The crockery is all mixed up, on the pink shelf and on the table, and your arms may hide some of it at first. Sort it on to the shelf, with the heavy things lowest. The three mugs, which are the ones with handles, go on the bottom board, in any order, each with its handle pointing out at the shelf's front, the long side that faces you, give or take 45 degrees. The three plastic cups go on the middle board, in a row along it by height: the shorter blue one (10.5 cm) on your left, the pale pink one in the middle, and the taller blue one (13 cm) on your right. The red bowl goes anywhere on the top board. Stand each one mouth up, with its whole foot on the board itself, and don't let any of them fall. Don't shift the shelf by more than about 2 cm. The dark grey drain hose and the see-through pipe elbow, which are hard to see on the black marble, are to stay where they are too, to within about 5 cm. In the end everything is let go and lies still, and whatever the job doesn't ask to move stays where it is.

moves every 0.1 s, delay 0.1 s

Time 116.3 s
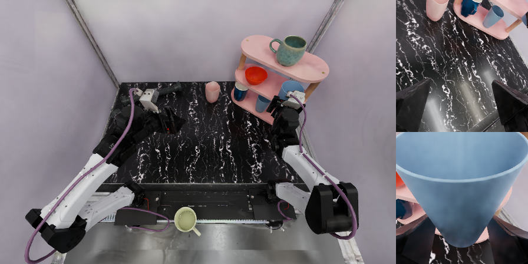C559 R599648384539499592592502461068 L481632351556530577580458458088

R512504517
R513503519
R516502522
R516501523
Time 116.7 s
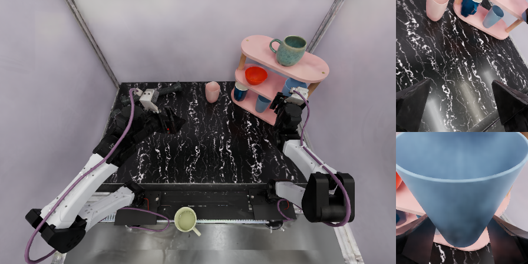C559 R604648389540500592592502460068 L481632351556530577580458458088

R515501523
R513501520
R509501516500498499490
R507502513
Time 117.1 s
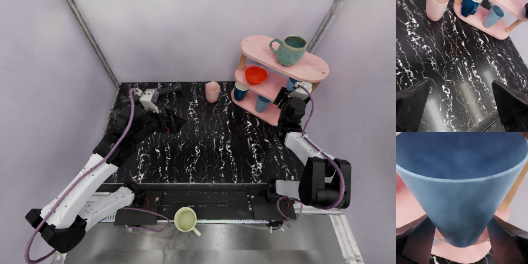C559 R610648395540500592592502460068 L481632351556530577580458458088

R506504511
R506505510
R505505507
R503506505
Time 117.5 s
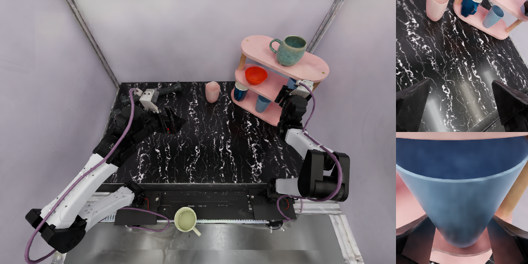C559 R612649398539500592592502461068 L481632351556530577580458458088

R502508504
R502510504
R502511503
R502510501
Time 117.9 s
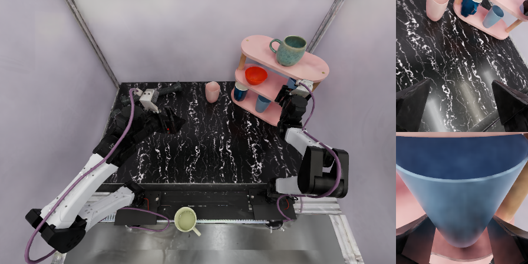C559 R612650400539499592592502461068 L481632351556530577580458458088

R502508499
R501508499
R501509499
R501510499
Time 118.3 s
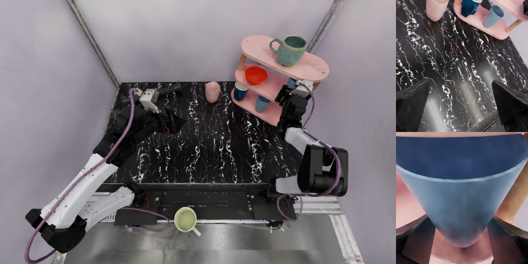C559 R612650400539498592592503461068 L481632351556530577580458458088

R501510499
R500510498
R500508498
R500507498
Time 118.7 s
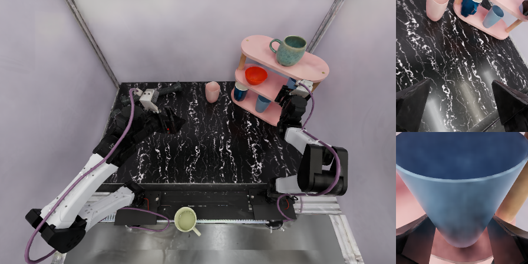C559 R613651400539499592592502461068 L481632351556530577580458458088

R500503499
R500503499
R500502499
R500502499
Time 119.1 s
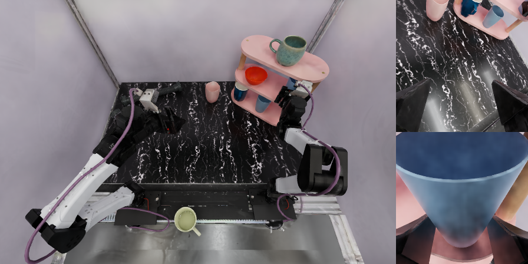C559 R613651400539499592592502461068 L481632351556530577580458458088

R500502500
R500502500
R500502500
R500502500
R500502500
R500502500
R500502500
R500502500500500500518
R500502500500500500518
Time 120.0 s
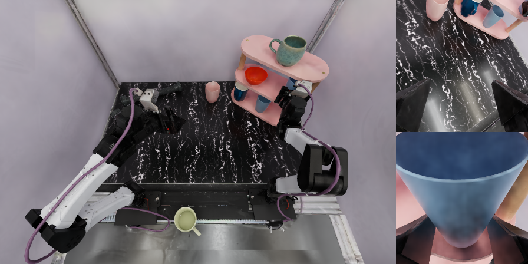C559 R613651400539499592592502461068 L481632351556530577580458458088

R500502500500500500516
hold
hold
hold
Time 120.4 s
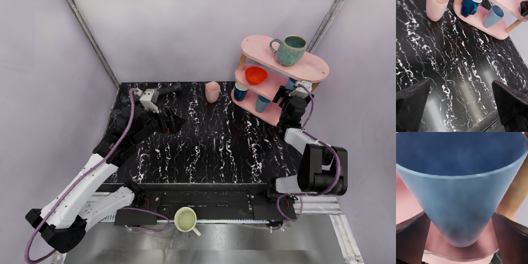C559 R613652400539499592592502461085 L481632351556530577580458458088

hold
hold
hold
hold
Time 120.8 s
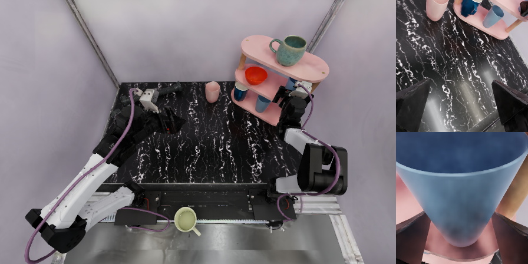C559 R613652400539499592592502461085 L481632351556530577580458458088

hold
hold
R497498492
R493496485
R489492476
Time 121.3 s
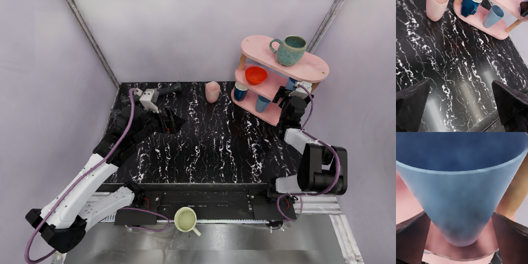C559 R612653399539500592592502461085 L481632351556530577580458458088

R485484471
R481479466
R477480464
R483490472497501501500
